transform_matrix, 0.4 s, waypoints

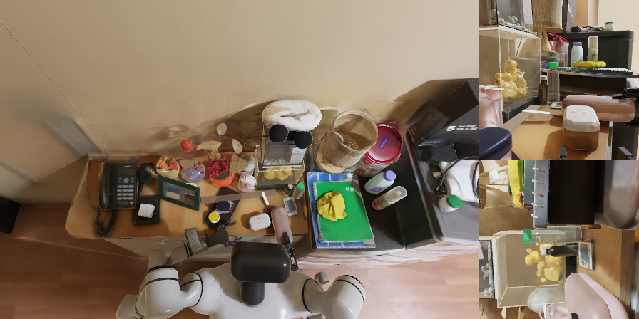R 202 -148 31, 96 26 -14, -13 -3 -99, 48. L 219 63 34, 42 -89 -18, -90 -43 0, 64. Camera 23 34 1190, 42 2 -91, 5 -100 0
right matrix: 0.260 -0.132 0.957 0.202 -0.966 -0.032 0.258 -0.148 -0.003 -0.991 -0.135 0.031; gripper: 0.048
left matrix: 0.078 -0.904 0.421 0.219 -0.162 -0.428 -0.889 0.063 0.984 0.001 -0.180 0.034; gripper: 0.064

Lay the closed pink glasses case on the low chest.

right matrix: 0.240 -0.137 0.961 0.142 -0.971 -0.030 0.238 -0.185 -0.004 -0.990 -0.140 0.133; gripper: 0.004
left matrix: 0.078 -0.904 0.421 0.219 -0.163 -0.428 -0.889 0.063 0.983 0.001 -0.181 0.034
